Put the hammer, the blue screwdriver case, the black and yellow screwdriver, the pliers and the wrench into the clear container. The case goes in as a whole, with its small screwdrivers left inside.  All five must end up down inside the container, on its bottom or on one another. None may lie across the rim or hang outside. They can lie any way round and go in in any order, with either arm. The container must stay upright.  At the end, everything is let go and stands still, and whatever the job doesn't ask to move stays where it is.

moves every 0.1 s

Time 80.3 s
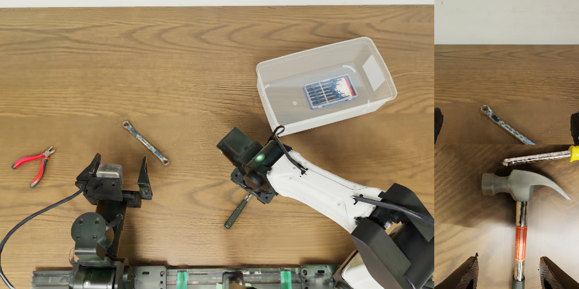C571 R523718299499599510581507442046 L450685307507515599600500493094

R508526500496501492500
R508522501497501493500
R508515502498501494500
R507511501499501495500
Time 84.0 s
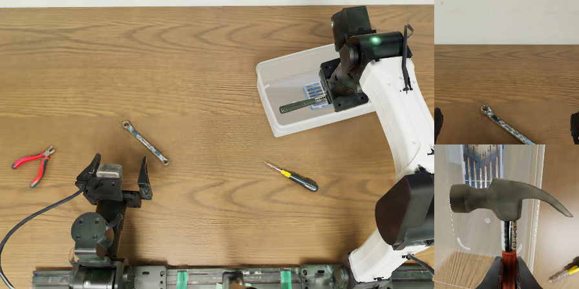C571 R566685343508598519528517405009 L450685307507515599600500493094

R510511547501504500492
R505517536502502500492
R502514521503501500492
R500507517505500500492
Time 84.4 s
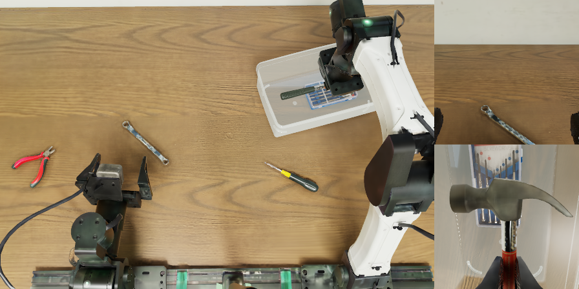C571 R568693352509598516525514404009 L450685307507515599600500493094

R500499510505500500492
R500498503
hold
R500498499
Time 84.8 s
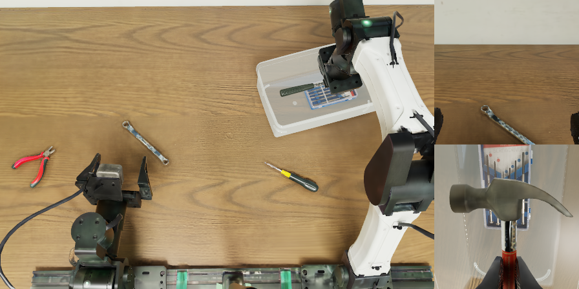C571 R568694355508598520525517405009 L450685307507515599600500493094

R500497500
R500497500
R500497500
R500496500
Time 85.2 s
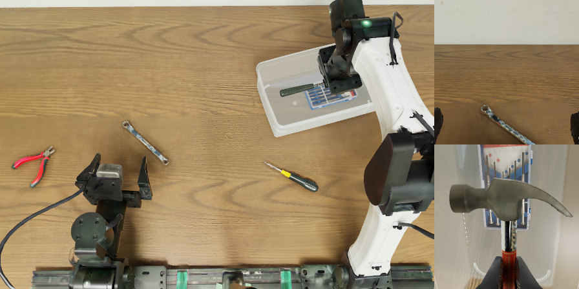C571 R568694355508598520525517405009 L450685307507515599600500493094

R500496500
R500496500
R500496500
R500496500
R500496500
R500506502499500500492
R501517504497500500492
R502534505493501499492
R503552505489501499492
R503559502487501499492
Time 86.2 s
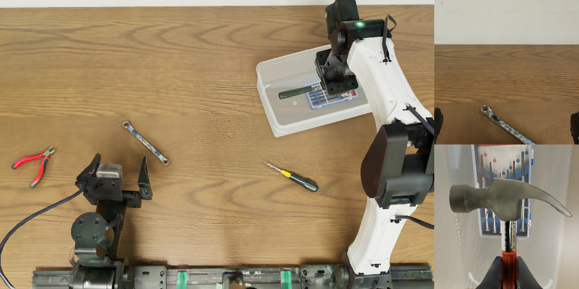C571 R569702356509598515525512404009 L450685307507515599600500493094

R502552501489501499492
R501538499492500499492
R501531498493500499492
R501527497493500499492
